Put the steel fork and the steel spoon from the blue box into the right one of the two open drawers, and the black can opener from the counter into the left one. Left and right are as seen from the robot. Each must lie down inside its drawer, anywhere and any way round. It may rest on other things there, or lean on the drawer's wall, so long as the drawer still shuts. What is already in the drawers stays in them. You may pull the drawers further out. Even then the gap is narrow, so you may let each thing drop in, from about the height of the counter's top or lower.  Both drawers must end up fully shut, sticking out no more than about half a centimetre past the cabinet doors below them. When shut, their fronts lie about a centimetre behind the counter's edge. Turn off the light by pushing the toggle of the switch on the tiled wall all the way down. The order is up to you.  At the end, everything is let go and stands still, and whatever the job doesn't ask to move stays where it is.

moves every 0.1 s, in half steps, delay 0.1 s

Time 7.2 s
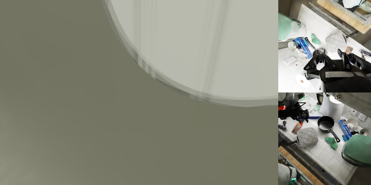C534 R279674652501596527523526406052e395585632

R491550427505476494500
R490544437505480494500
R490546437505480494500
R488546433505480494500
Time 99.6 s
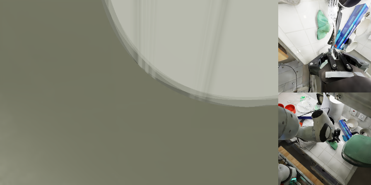C534 R281710720491590542416471546015e363582645

R589504476510500482490
R594508482513500482490
R604514483513500479490
R586508491513502485490
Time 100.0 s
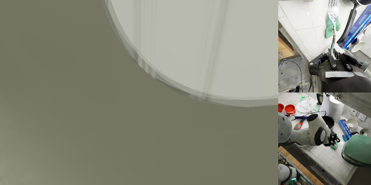C534 R291713716497590543413477544014e366581640

R586510497513504485490
R591514504515504484490
R599522506515504481490
R581514506513504485490
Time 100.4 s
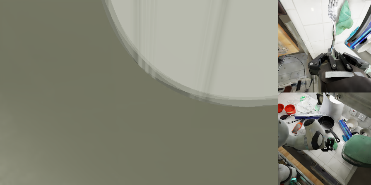C534 R303718716504589545411482543014e368581638

R578516512512504484490
R580518518513504482490
R591526525515504481490
R570520520513504485490
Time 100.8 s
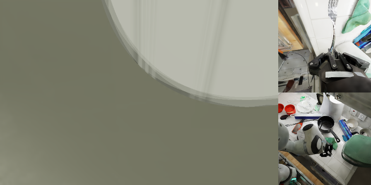C534 R314722717511587548410488542014e367581638

R572526522509504484490
R575528524506502484490
R585534528506502481490
R568526523505502486490
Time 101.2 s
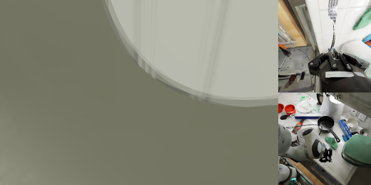C534 R324726719517585549409494542014e366581641

R572526525501502487490
R578522527498502490490
R591522531497500489490
R575516524497500492490
